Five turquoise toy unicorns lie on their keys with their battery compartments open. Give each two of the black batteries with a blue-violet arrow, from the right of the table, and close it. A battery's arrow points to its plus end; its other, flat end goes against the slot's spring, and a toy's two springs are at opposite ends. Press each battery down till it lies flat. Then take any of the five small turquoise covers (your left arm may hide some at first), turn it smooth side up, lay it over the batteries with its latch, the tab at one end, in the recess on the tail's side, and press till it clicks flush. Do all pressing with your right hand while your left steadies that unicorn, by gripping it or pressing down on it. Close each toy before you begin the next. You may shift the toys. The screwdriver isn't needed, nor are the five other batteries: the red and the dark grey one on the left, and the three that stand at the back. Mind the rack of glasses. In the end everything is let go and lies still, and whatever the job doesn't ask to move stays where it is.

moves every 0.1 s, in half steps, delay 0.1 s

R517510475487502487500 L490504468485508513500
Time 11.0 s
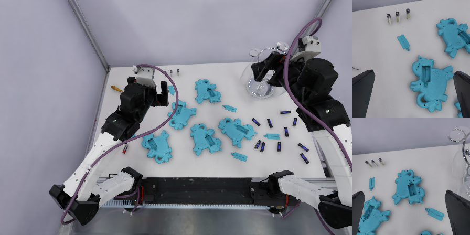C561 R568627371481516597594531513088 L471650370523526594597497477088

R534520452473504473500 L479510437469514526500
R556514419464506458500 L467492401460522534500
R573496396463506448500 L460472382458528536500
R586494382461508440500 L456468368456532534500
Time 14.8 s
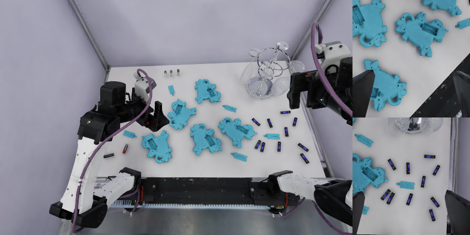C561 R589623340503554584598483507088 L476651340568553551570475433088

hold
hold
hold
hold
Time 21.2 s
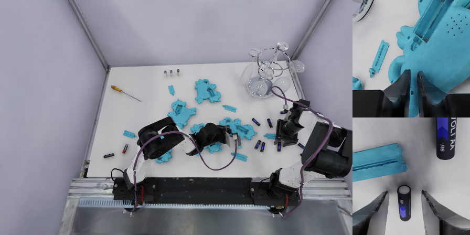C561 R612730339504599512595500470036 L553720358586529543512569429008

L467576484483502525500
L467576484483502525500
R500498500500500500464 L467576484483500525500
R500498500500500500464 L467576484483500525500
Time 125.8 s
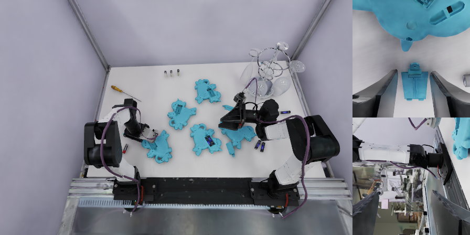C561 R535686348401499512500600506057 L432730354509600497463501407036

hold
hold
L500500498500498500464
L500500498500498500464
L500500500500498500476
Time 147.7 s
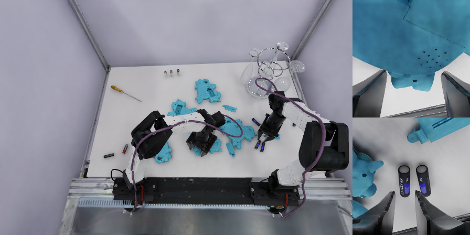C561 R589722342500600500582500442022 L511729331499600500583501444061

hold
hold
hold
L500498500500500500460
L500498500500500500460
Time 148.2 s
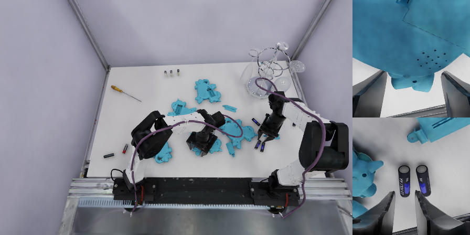C561 R589722342500600500582500442022 L511729332499600500583501444056

L500498500500500500460
L500498500500500500460
L500498500500500500460
L500498500500500500460
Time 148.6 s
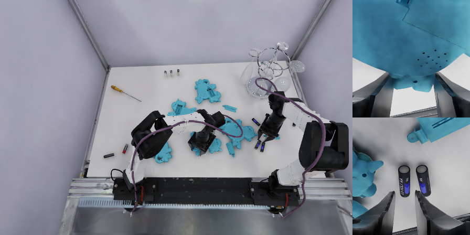C561 R589722342500600500582500442022 L511729332499600500583501444043

L492474496498500502490
L484448491494502506490
L470414499496500504490
L460384510
L428384536504496494490
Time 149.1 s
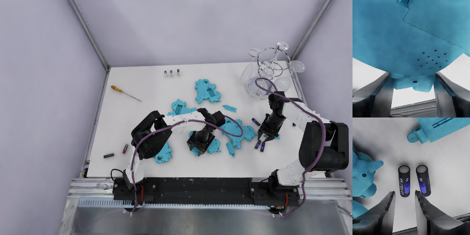C561 R589722342500600500582500442022 L509726330495600497582503443043

L395390557507494488490
L359420565508492490490
L337454560504492494490
L330480550500496500490
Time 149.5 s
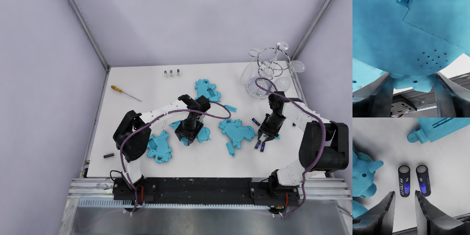C561 R589722342500600500582500442022 L494713340500600500585500448043

L334488548498498500490
L340486550500498498490
L342482552504498496490
L344482552504500496490
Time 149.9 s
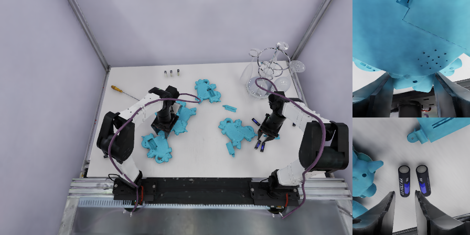C561 R589722342500600500582500442022 L467713348498600497590501456043

L346484550504500496490
L352488549506500498490
L356490553506498498490
L375502558508496498490
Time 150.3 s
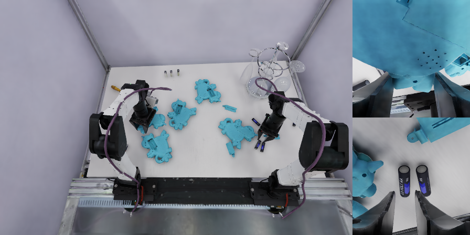C561 R589722342500600500582500442022 L442713355499600497593500462043

L389514561510494498490
L428528542506496498490
L459534528506498498490
L485520525508502500490
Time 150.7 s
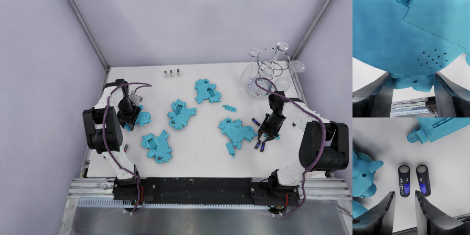C561 R589722342500600500582500442022 L425717360500600495595499468043

L495508520510502500490
L497500512506500500490
L498500506
hold
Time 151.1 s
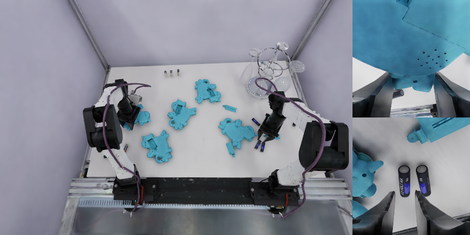C561 R589722342500600500582500442022 L424719362500600497594500467043

hold
hold
hold
hold
hold
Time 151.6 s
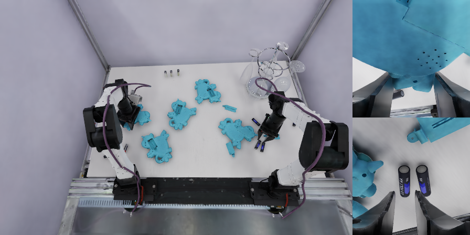C561 R589722342500600500582500442022 L424719363499600498594500467043

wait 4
L500518498
L500538498504500498490
L500550498
L500552502
L502544510
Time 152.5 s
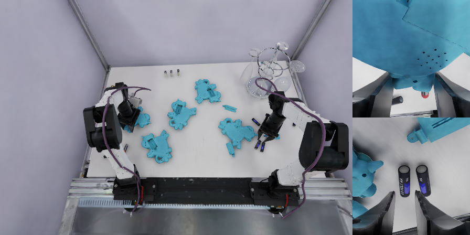C561 R589722342500600500582500442022 L424724361500600498595500468043

L503542512
L502530508
L502520506
L504510506500500498515
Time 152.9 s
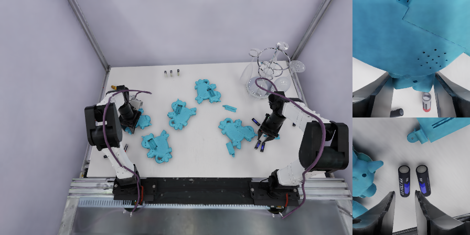C561 R589722342500600500582500442022 L424729362499600499595500467043

L504504504500500498515
L504502500498500498514
L504498500
L504486500
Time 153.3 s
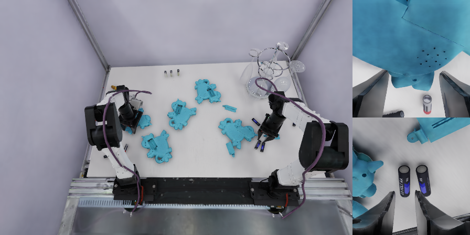C561 R589722342500600500582500442022 L424729362500600500595500467057

L504474500
L502458502
L502442504
L502434502
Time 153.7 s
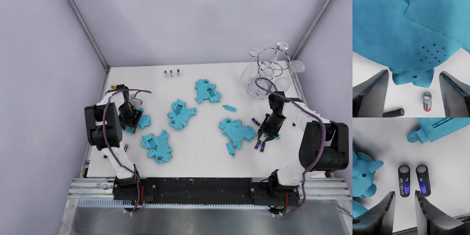C561 R589722342500600500582500442022 L424728363500600500595500467057

L504432498
L522436499500506498500
L538440498498510496500
L575452512502524494500
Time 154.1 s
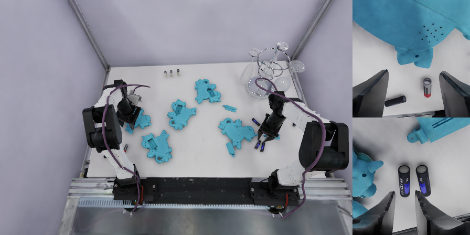C561 R589722342500600500582500442022 L424720364500600501594501467057

L605460525506534492500
L640468537508544490505
L656474542510550490505
L664480546510552490500
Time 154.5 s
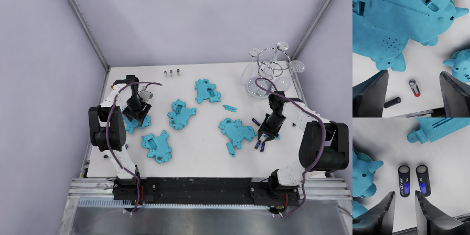C561 R589722342500600500582500442022 L438715368503600504587500451059

L664492544506554490500
L662500542502556490500
L660500542502556490500
L662496540502558490500
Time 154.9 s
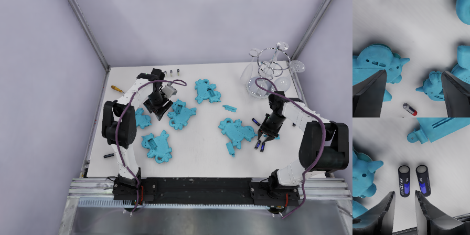C561 R589722342500600500582500442022 L464714376509599508569499428061

L662496534502558490500
L658498532500558490500
L654500529500558490500
L635506527500550490500
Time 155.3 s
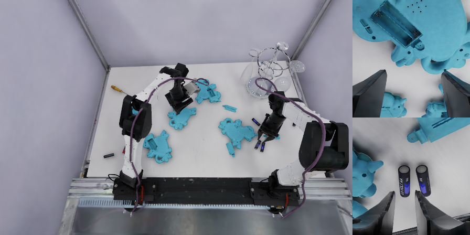C561 R589722342500600500582500442022 L489713384517598508546500411061

L619512522502544492500
L587522510498532494500
L562532503498524498500
L536526492494516500500
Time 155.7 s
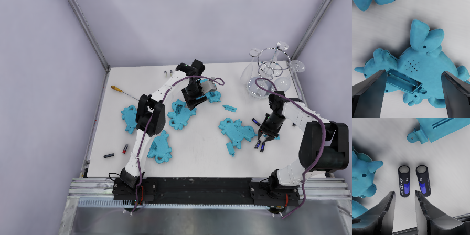C561 R589722342500600500582500442022 L506715391523597508528501404061

L521518489496510500500
L517506489496508498500
L517500489498506498500
L517500489498506498500
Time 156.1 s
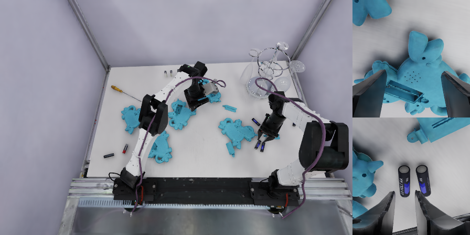C561 R589722342500600500582500442022 L507717391522597506524500403061

L515500489
L516500491
L512502493
L506502496
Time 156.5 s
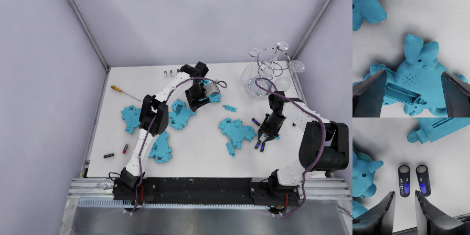C561 R589722342500600500582500442022 L509717390523597505522500403061

L498506498
L496506498
L496504500
L496504500
L496504500
